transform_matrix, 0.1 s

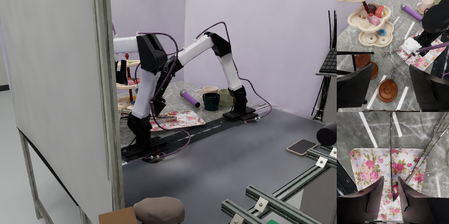R 196 110 69, 18 46 -87, 94 -35 1, 37. L 250 270 247, 44 -83 -34, -88 -47 0, 85. Camera -881 879 583, 73 -58 -36, -62 -78 0
right matrix: 0.300 0.937 0.180 0.196 0.816 -0.350 0.461 0.110 0.494 0.009 -0.869 0.069; gripper: 0.037
left matrix: 0.162 -0.882 0.442 0.250 -0.304 -0.470 -0.828 0.270 0.939 0.000 -0.345 0.247; gripper: 0.085

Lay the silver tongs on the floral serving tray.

right matrix: 0.301 0.937 0.179 0.196 0.814 -0.351 0.464 0.110 0.497 0.006 -0.868 0.069; gripper: 0.036
left matrix: 0.160 -0.883 0.442 0.250 -0.303 -0.470 -0.829 0.270 0.939 -0.001 -0.343 0.247; gripper: 0.086
